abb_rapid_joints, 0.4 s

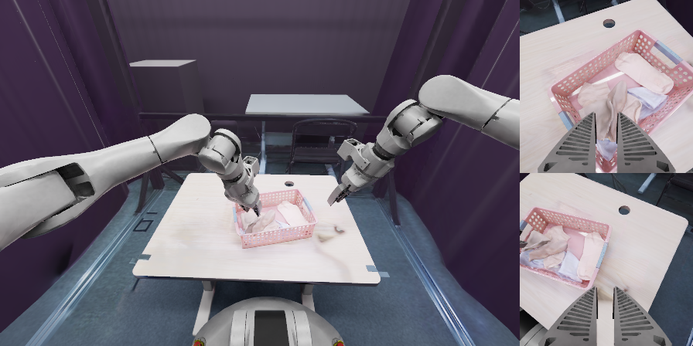R joints -1 -62 -62 -98 102 -77 -19, 425 -223 173, 30 23 -92, 50 -87 -5, 27. L joints 7 40 68 -98 -121 60 58, 429 56 119, 37 -18 -91, -45 -89 -1, 36. Base. Camera -120 25 641, 84 1 -55, 1 -100 0
T_ROB_R: MoveAbsJ [-1.2,-61.6,-62.3,-98.3,102.4,-77.0,-19.1], vmax, fine, tool0;
T_ROB_R: g_MoveTo 26.9;
T_ROB_L: MoveAbsJ [7.3,40.0,67.7,-98.0,-121.0,59.5,58.4], vmax, fine, tool0;
T_ROB_L: g_MoveTo 35.8;
Set_base [0.0,0.0,0.0];

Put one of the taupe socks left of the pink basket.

T_ROB_R: g_MoveTo 28.4;
T_ROB_L: MoveAbsJ [6.3,38.0,73.2,-93.7,-115.0,55.7,51.6], vmax, fine, tool0;
T_ROB_L: g_MoveTo 35.5;
Set_base [-0.2,0.1,0.0];
